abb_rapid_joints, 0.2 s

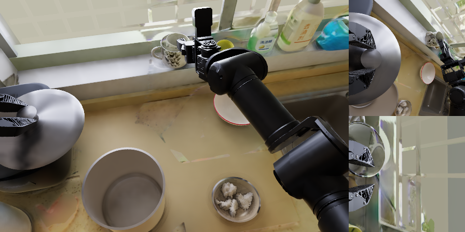R joints -72 -7 44 -36 -52 27 -19, 838 -158 222, 89 -1 -46, -1 -100 0, 33. L joints -55 56 -18 -107 8 67 -90, 509 264 375, 29 -66 -70, -91 -41 1, 36. Camera 173 21 821, 52 -10 -85, -19 -98 0
T_ROB_R: MoveAbsJ [-71.7,-6.9,44.2,-35.7,-51.6,27.2,-19.3], vmax, fine, tool0;
T_ROB_R: g_MoveTo 33.0;
T_ROB_L: MoveAbsJ [-55.0,55.7,-18.3,-107.3,8.4,66.8,-90.3], vmax, fine, tool0;
T_ROB_L: g_MoveTo 35.7;

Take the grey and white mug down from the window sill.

T_ROB_R: MoveAbsJ [-71.6,-6.8,44.2,-35.8,-51.6,27.2,-19.3], vmax, fine, tool0;
T_ROB_R: g_MoveTo 28.5;
T_ROB_L: g_MoveTo 23.1;
